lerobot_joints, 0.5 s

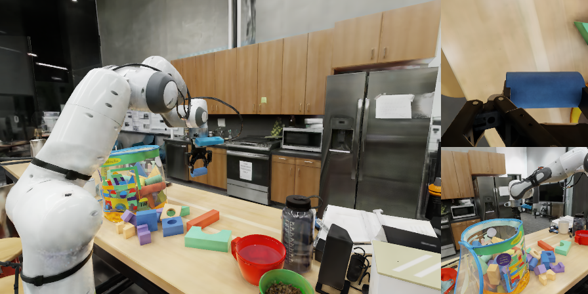R joints -7 29 24 -87 -10 113 -49, 669 150 171, -3 2 -100, -92 39 3, 70. Camera -173 -480 457, 85 51 -16, 51 -86 -2
{"j1.pos": -6.8, "j2.pos": 29.2, "j3.pos": 23.8, "j4.pos": -86.7, "j5.pos": -9.9, "j6.pos": 113.2, "j7.pos": -48.8, "grip.pos": 79}

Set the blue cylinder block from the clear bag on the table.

{"j1.pos": -4.9, "j2.pos": 38.0, "j3.pos": 20.5, "j4.pos": -92.7, "j5.pos": -14.8, "j6.pos": 128.5, "j7.pos": -46.9, "grip.pos": 35}
